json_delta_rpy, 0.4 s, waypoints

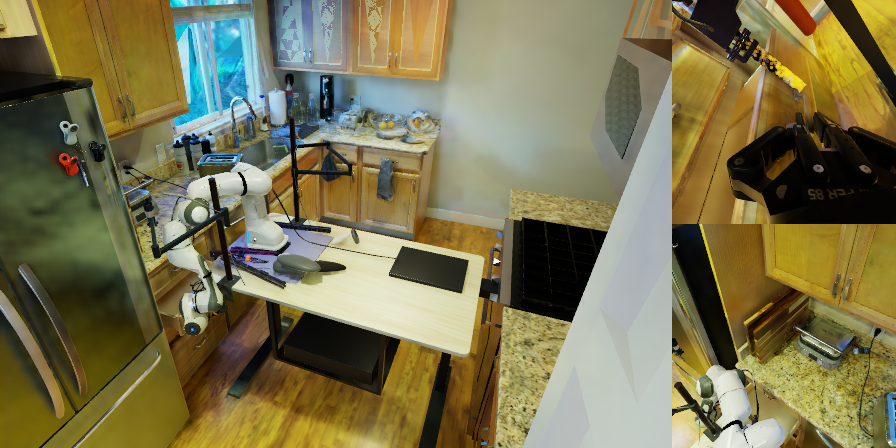R 147 243 -263, 40 -86 -33, -65 -2 -76, 14. Camera -1023 1468 1090, 32 -80 -50, -93 -38 0

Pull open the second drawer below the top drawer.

{"arm": {"position": {"x": -0.2, "y": 0.0, "z": 0.0}, "rotation": {"roll": 0.1, "pitch": 0.0, "yaw": -0.1}, "grip": 0.34}}
